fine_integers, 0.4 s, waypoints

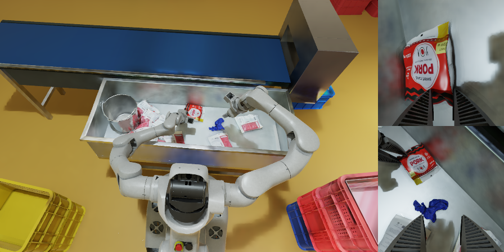R 582 -212 232, 42 14 -90, 70 -68 22, 65. L 669 65 34, 61 -16 -77, -75 19 -63, 36. Camera -193 -10 1285, 53 3 -85, 8 -100 1
58239,-21174,23224,27560,12335,7023,6506,66941,6543,3428,-16096,20731,-7375,3599

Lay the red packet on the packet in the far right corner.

58235,-21161,23250,27561,12324,7048,6542,67615,6584,6450,-16081,20711,-7484,1485
